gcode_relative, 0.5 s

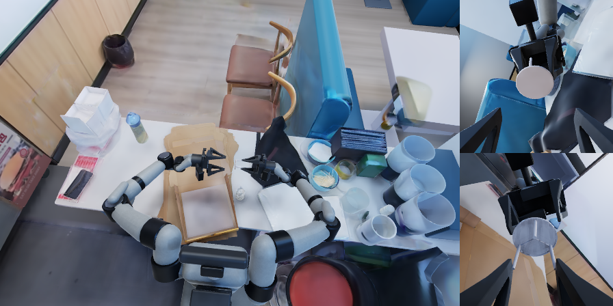R 427 -72 218, 0 100 6, 65 -4 76, 37. L 421 20 226, 2 -100 -6, -41 5 -91, 65. Camera -101 -42 1186, 51 3 -86, 9 -100 1

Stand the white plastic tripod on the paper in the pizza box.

T1 G91 G1 X0.0 Y0.0 Z0.0 A0.0 B0.0 C0.0 S32.1
T2 G91 G1 X2.0 Y-26.3 Z2.7 A0.0 B0.0 C0.0 S65.1
